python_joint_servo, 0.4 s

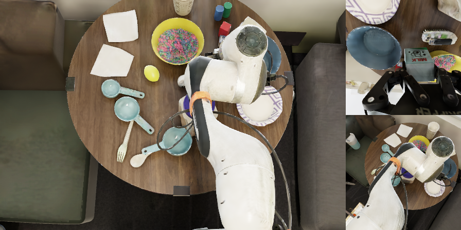R joints -6 5 4 -107 4 132 -14, 671 -17 158, 34 5 -94, -19 98 -2, 53. Camera 147 117 1219, 30 1 -95, 4 -100 0
arm.servo_j([-0.103, 0.090, 0.065, -1.870, 0.062, 2.304, -0.240])
arm.gripper.move(0.053)

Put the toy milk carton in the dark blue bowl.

arm.servo_j([-0.164, 0.207, 0.038, -1.734, 0.127, 2.253, -0.369])
arm.gripper.move(0.012)
